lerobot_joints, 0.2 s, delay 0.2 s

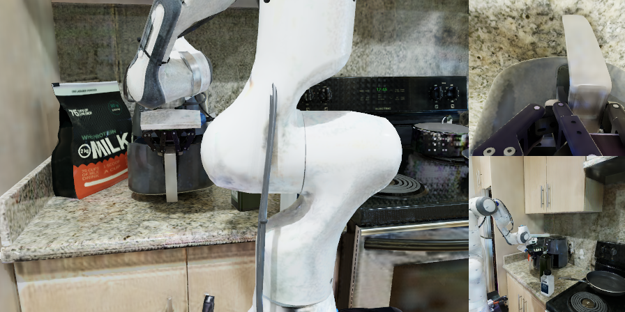R joints -8 -4 30 -141 -14 156 31, 516 198 142, 33 1 -94, -3 100 0, 30. Camera -454 139 398, 96 -11 -25, -12 -99 0
{"j1.pos": -8.5, "j2.pos": -3.5, "j3.pos": 30.5, "j4.pos": -140.6, "j5.pos": -13.9, "j6.pos": 156.2, "j7.pos": 31.0, "grip.pos": 35}

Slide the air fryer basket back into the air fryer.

{"j1.pos": -9.1, "j2.pos": -1.3, "j3.pos": 30.5, "j4.pos": -138.6, "j5.pos": -17.1, "j6.pos": 156.3, "j7.pos": 33.0, "grip.pos": 0}
